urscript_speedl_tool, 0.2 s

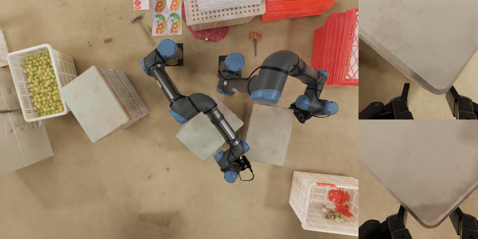R 635 1404 -111, -19 97 -14, -61 -1 79, 55. L 301 1409 -453, 39 91 12, 51 -10 -85, 48. Camera 1617, -11 99 -13, 99 11 0

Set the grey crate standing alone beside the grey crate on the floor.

speedl(in_tool([-0.005, 0.000, -0.002, 0.00, -0.02, 0.00]), a=5) # right
rq_move(52) # right
speedl(in_tool([-0.012, -0.006, 0.012, 0.01, -0.02, 0.01]), a=5) # left
rq_move(103) # left
